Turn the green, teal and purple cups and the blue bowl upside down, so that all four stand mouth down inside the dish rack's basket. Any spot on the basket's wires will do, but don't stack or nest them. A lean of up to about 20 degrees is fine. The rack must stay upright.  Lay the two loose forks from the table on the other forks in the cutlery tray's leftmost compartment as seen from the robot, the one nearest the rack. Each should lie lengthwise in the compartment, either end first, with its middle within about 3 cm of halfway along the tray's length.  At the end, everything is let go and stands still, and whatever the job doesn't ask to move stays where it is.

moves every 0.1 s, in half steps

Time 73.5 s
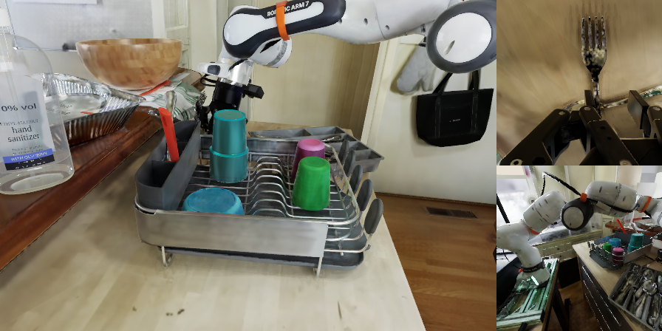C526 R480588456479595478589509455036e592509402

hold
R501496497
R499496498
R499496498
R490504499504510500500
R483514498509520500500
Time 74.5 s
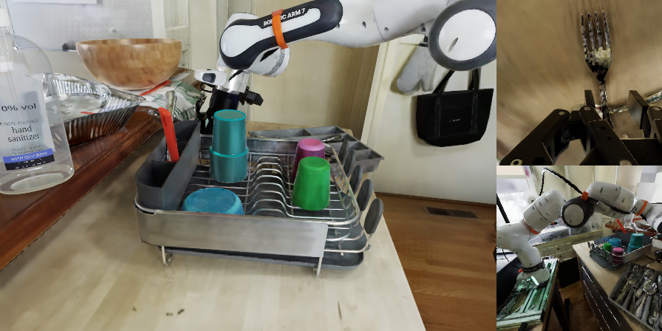C526 R478593454478596482585510448036e591508400

R489534506508510498500
R487536509508508498500
R487536509506508499500
R486532508506506499500
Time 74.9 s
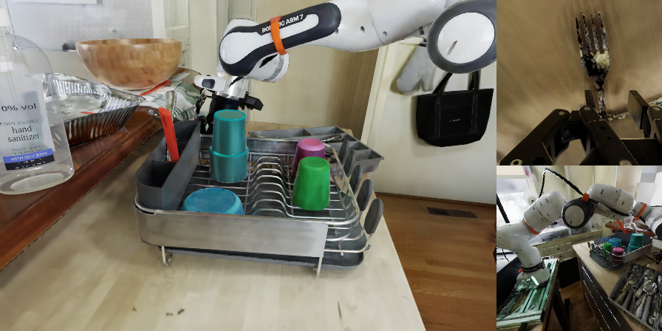C526 R478596453478596483584509447036e590509399

R484530509507506501500
R481526508507506501500
R481522508507506501500
R481518508507506501500
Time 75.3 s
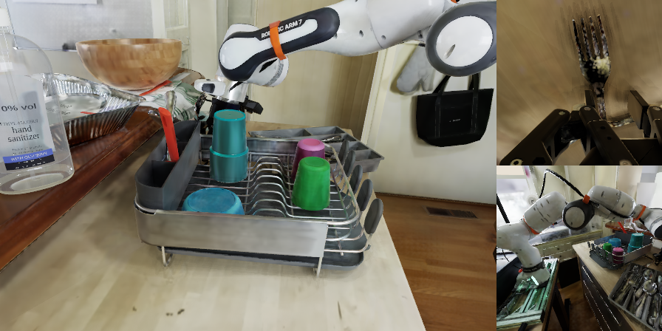C526 R478598453478596483584509447036e590510399

R482516510507506501500
R482514510507506501500
R482514510506506499490
R484514509506506499490
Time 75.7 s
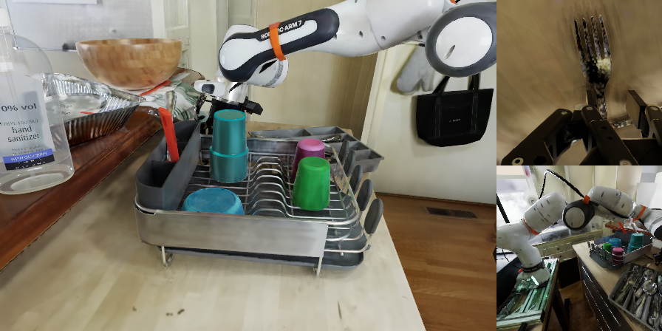C526 R477599453478596483584510446029e590510399

R484514509506504499481
R487516509506504499488
R490516507506502499476
R495512507504502500485e496512497
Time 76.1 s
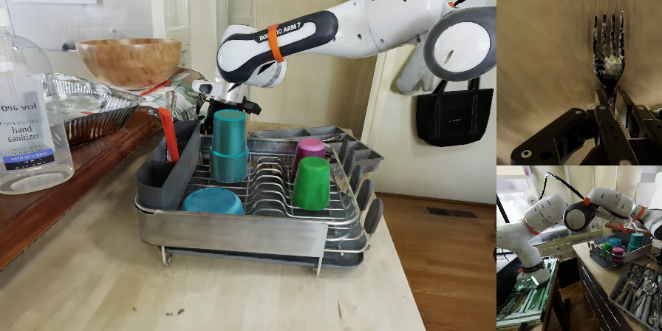C526 R476599454478596484583510445012e590512399

R497512506504502500486
R498512505504500500489
R498510505504500500489
R498508505503500501489
R507482512
R515456519503502501490
